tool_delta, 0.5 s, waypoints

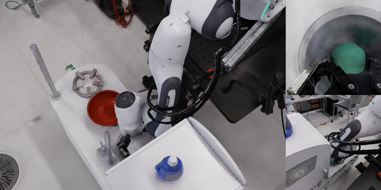R -26 1417 488, 10 98 -17, -84 -1 -54, 57. Camera 1381, 0 89 46, 100 0 0

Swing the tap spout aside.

R506501498502501500516
